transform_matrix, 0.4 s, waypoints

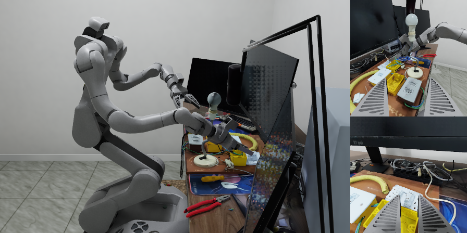R 597 -139 88, 74 40 -54, 46 -89 -3, 43. L 292 77 217, 50 -76 -42, -84 -55 -1, 104. Base. Camera 432 -1535 760, -13 93 -34, 99 13 0
right matrix: 0.495 0.463 0.735 0.597 0.229 -0.886 0.404 -0.139 0.838 -0.031 -0.544 0.088; gripper: 0.043
left matrix: 0.228 -0.836 0.500 0.292 -0.355 -0.549 -0.757 0.077 0.907 -0.005 -0.421 0.217; gripper: 0.104
base: 0.000 0.000 0.000

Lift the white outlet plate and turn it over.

right matrix: 0.502 0.420 0.756 0.633 0.210 -0.907 0.364 -0.126 0.839 -0.024 -0.544 0.055; gripper: 0.045
left matrix: 0.228 -0.835 0.501 0.292 -0.355 -0.550 -0.756 0.077 0.907 -0.005 -0.422 0.217
base: 0.000 0.000 0.001
